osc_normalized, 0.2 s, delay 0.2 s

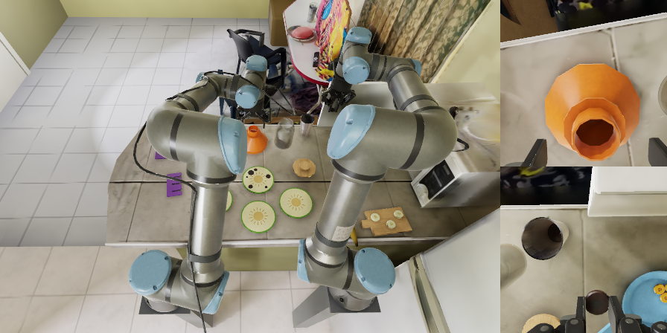R 642 -310 216, 0 1 -100, 1 -100 -1, 23. L 640 13 114, 0 0 -100, -16 -99 0, 87. Camera -191 47 997, 57 -2 -82, -1 -100 1

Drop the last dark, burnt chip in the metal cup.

[0.059, 0.116, -0.129, 0.000, 0.000, 0.000, 0.47, 0.000, 0.000, 0.000, 0.000, 0.000, 0.000, -1.00]
